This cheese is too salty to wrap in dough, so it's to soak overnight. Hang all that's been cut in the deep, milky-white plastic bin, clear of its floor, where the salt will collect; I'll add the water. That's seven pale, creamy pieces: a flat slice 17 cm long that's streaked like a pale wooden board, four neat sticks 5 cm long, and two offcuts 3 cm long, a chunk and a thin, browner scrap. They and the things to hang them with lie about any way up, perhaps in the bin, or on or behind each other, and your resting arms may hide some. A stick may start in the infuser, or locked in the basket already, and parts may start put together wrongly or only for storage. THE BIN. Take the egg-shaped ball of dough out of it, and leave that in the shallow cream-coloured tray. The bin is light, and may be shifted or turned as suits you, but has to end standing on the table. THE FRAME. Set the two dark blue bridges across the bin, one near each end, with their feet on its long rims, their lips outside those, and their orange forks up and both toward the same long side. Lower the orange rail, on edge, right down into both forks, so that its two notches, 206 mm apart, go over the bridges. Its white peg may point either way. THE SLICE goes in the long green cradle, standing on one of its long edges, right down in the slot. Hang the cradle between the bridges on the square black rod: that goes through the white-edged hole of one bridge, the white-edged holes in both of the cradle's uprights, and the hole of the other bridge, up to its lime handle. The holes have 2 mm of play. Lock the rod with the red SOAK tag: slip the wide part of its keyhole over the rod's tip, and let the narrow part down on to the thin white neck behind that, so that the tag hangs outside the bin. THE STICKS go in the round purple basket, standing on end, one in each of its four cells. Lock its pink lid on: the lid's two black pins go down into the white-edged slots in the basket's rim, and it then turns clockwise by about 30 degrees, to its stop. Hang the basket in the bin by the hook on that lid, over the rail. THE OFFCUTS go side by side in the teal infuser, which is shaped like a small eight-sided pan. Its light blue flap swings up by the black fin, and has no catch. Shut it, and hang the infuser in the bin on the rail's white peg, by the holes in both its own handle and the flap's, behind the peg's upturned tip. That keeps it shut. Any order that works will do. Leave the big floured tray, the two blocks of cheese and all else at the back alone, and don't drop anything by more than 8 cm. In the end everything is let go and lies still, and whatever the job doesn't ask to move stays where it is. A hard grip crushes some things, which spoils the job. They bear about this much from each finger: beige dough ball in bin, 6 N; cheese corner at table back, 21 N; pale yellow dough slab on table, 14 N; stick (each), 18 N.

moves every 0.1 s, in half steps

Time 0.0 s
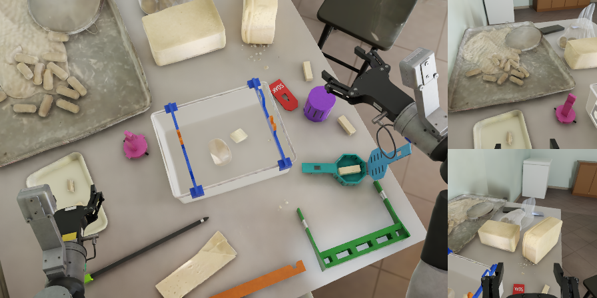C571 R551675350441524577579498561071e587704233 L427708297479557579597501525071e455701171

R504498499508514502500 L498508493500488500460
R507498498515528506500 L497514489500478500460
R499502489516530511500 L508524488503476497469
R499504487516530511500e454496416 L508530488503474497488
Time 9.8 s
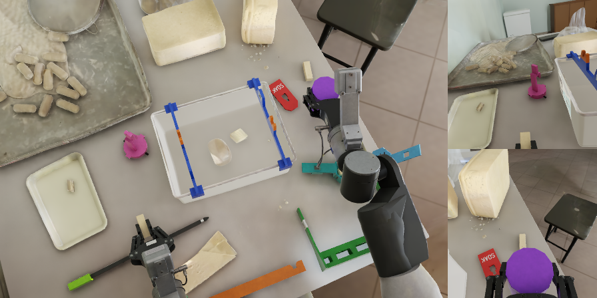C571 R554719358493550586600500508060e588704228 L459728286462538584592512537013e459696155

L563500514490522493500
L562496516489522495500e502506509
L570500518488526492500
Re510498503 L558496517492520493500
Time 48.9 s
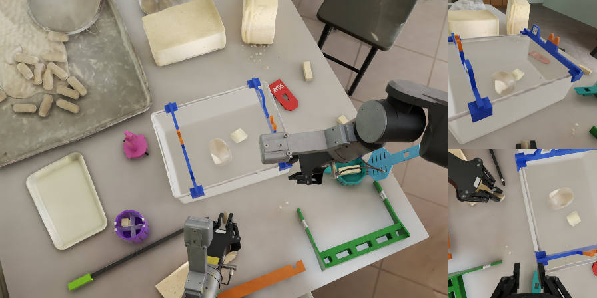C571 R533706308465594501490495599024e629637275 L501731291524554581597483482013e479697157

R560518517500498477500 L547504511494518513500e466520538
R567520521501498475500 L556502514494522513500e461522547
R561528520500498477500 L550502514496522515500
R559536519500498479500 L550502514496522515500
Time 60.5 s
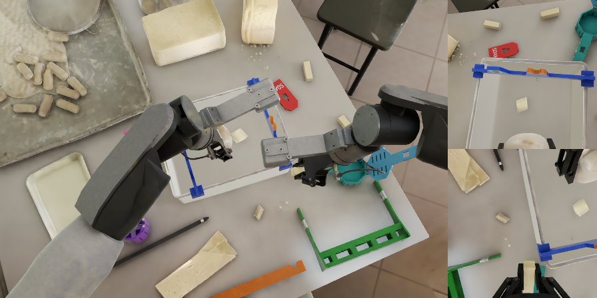C571 R534712308466594501491496600014e628635276 L497711327523593530544517412062e435661242

R430488476499502525500 L501448502e488456513
R455492483500502515500 L499464502e489464509
R453498482500502515500 L494462505
R437498480500502521500 L498454501
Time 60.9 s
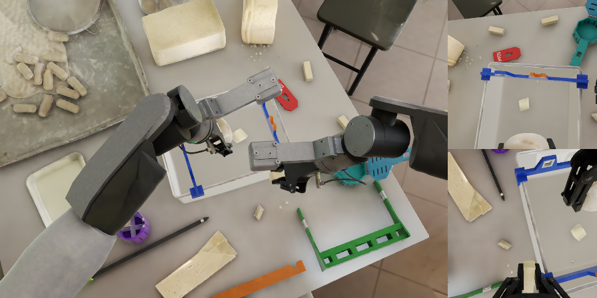C571 R522711305454589502495495600014e627637277 L497704328524593530544517412062e433655244

R429498473499500525500 L501444502
R456498481499500516500 L500462500
R456500481499502516500 L500462500e492460506
R437498480500502523500 L500454500e491452508
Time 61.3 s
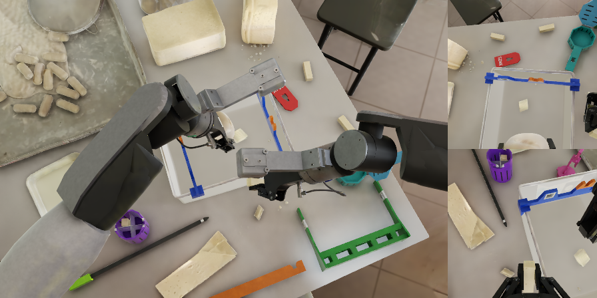C571 R511710302442581503497494600014e625640279 L498696327524592529544516412062e432649245

R427500471497502524500 L494442507
R454500480498500514500 L498462501
R454500480497500516500 L499484502
R439496482500502523500 L501498498
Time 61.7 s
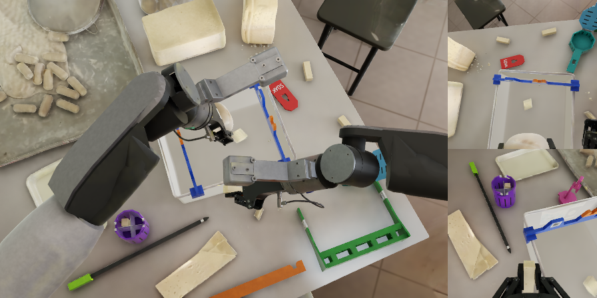C571 R501710299433574503499494600014e623643281 L497690328524592530544518412062e432644246

R431500474499502525500 Le496480501
R456502481497502516500 Le494476500
R456504479497502516500e477514514 L493496502
R439500482498504520500e470520518
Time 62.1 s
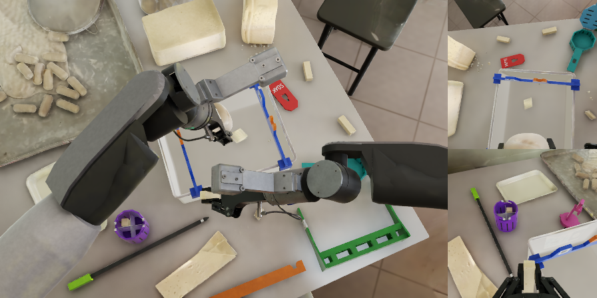C571 R488710295421561505503495600014e618648284 L497690328523592530544518412062e431641246

R429502473498502522500
R456504481498500514500
R456508479498500514500
R441504481500504523500
